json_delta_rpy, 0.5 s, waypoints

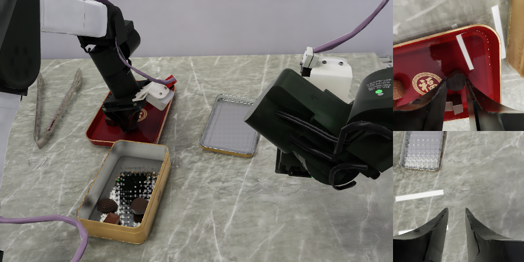R 214 -139 138, 81 -12 -58, -15 -99 1, 27. L 424 171 23, -13 -32 -94, -93 36 0, 31. Camera -138 12 516, 73 2 -68, 0 -100 -2

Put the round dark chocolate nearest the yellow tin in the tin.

{"right": {"position": {"x": 0.0, "y": 0.0, "z": 0.1}, "grip": 0.29}, "left": {"position": {"x": -56.8, "y": 4.3, "z": 88.4}, "rotation": {"roll": 3.6, "pitch": -8.2, "yaw": 5.8}, "grip": 0.27}}
